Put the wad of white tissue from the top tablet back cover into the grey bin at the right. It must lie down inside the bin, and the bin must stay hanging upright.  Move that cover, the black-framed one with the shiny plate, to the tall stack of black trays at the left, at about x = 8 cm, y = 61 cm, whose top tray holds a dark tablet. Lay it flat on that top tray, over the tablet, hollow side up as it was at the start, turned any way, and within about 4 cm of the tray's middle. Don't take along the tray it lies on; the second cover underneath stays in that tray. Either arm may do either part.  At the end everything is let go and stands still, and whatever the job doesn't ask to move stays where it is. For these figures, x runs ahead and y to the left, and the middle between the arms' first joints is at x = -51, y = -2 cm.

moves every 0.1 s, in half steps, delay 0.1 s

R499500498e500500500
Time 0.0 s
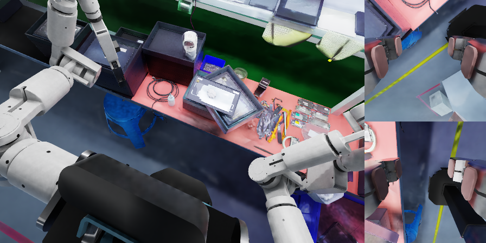C567 R619711277498600499463498407101e572664274 L428681386498600493543494410102e393639371

R497504493495500502500e504500498
R492508488492500506500e504500500
R489512481489502509500e504498500
R485514476486502513500e505498502
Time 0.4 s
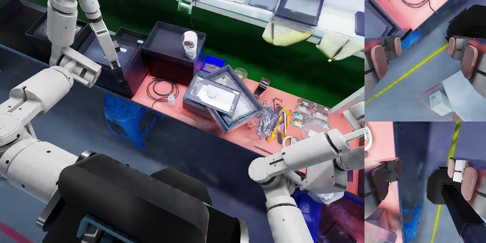C567 R618712275495600496464494407101e572664275 L428681386498600493543494410102e393639371

R479516472484500514500e507498501
R475516468481498515500e506498499
R473518464478498519500e507496501
R469516461477496521500e510494502
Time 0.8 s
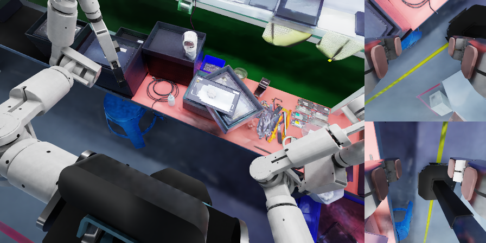C567 R613716270484597484466479408101e573663275 L428681386498600493543494410102e393639371

R464514459474494525500e510494502
R462510458472494526500e511494504
R458506455473492527500e511494504
R458504455472490530500e512494503
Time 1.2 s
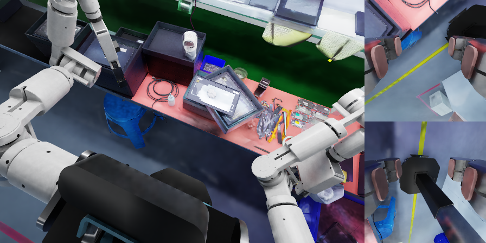C567 R604719261467587463479455413101e574661276 L428681386498600493543494410102e393639371

R458500455470486531500e512494503
R460494454471482533500e512494503
R462490458472480535500e514492502
R463488462474478536500e514492502
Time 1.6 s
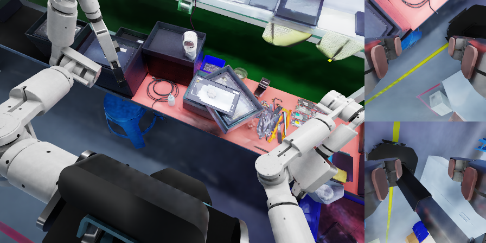C567 R596718253455570444500437422101e576660277 L428681386498600493543494410102e393639371

R468484464476476535500e514492502
R475482468477472537500e516494502
R480482474480468538500e517494503
R484484479484466538500e516494502
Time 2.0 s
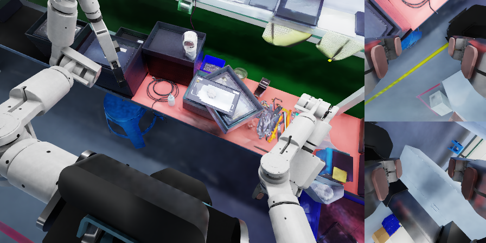C567 R588715245454543423536430439101e579658278 L428681386498600493543494410102e393639371

R487486486488464538500e514494502
R492490493492460536500e516494502
R496494500497458537500e516496502
R499500507501458537500e518496501
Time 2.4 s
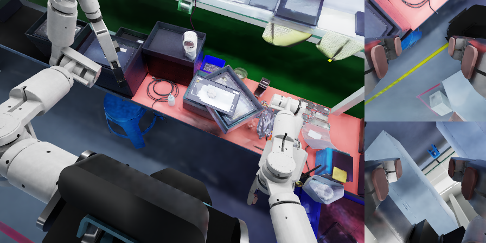C567 R586714244469528409570442458101e582656278 L428681386498600493543494410102e393639371

R500504515505458535500e521496502
R498510525511458535500e520496500
R496514535517460534500e515496500
R495516544520460530500e519500498
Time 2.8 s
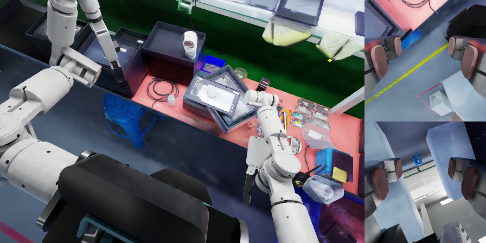C567 R585715249487530405590464477101e585655278 L428681386498600493543494410102e393639371

R486518552525462531500e532506494
R477518561531464534500e531508495
R474516569535466530500e523504497
R471512577539468529500e517502499
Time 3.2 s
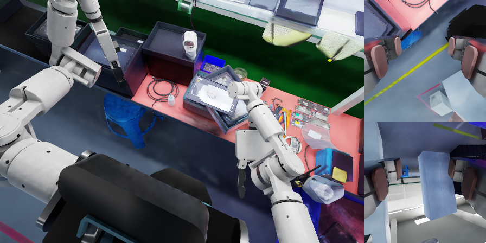C567 R581720261505548412599489499101e588655279 L428681386498600493543494410102e393639371

R469506582541472528500e514500498
R464498586543476527500e513500499
R461488590544480524500e513500499
R460480592546482523500e513500499
